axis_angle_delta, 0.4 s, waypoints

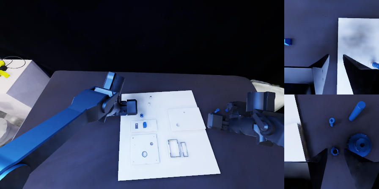R 370 -325 42, 39 -8 -92, -20 -98 0, 35. L 424 143 61, 39 3 -92, 7 -100 0, 29. Camera 186 22 548, 55 2 -84, 1 -100 -1

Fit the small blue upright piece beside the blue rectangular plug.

right position: 0.0 0.0 0.0; rotation: -0.53 -0.79 -0.31 0.1; gripper: 3.4
left position: 2.4 12.7 -0.9; rotation: -0.04 -0.89 -0.45 1.2; gripper: 2.9
